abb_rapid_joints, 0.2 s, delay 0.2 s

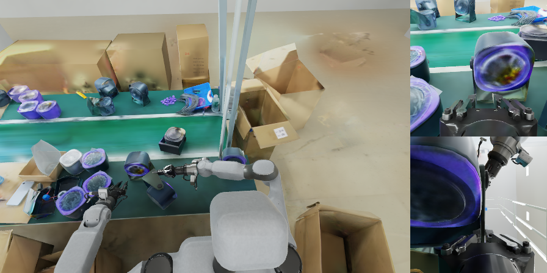R joints -152 -81 94 73 -6 24 26, 485 323 183, -1 100 -5, 2 5 100, 7. L joints 147 -22 -105 -115 -84 23 0, 462 503 135, 83 -3 -55, -5 -100 -2, 29. Camera -80 59 1137, 65 -3 -76, -5 -100 0
T_ROB_R: MoveAbsJ [-152.5,-80.5,93.9,73.3,-6.1,23.7,25.9], vmax, fine, tool0;
T_ROB_R: g_MoveTo 6.9;
T_ROB_L: MoveAbsJ [147.2,-22.0,-105.1,-114.9,-83.7,23.0,-0.5], vmax, fine, tool0;
T_ROB_L: g_MoveTo 29.2;

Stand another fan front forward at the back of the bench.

T_ROB_R: MoveAbsJ [-154.9,-74.0,96.3,85.3,4.8,11.8,25.2], vmax, fine, tool0;
T_ROB_R: g_MoveTo 0.0;
T_ROB_L: g_MoveTo 30.1;
